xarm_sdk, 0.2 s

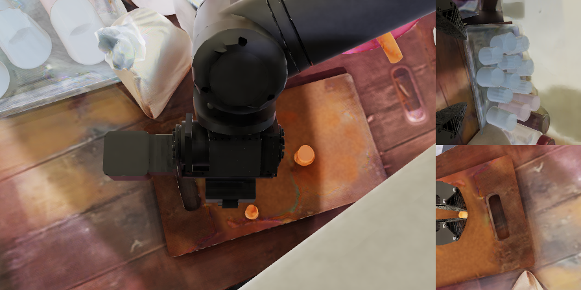R 262 -2 30, 0 0 -100, 94 -34 0, 9. L 370 333 184, 78 -23 -59, -26 -96 2, 92. Camera 162 49 835, 19 -7 -98, -35 -94 0
right.set_servo_cartesian([262.4, -1.6, 29.6, -179.9, -0.2, 69.9])
right.set_gripper_position(83)
left.set_servo_cartesian([369.9, 333.3, 184.2, 177.7, -54.1, -13.3])
left.set_gripper_position(850)

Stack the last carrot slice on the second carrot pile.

right.set_servo_cartesian([261.7, -1.7, 39.2, -179.7, -0.2, 70.0])
right.set_gripper_position(40)
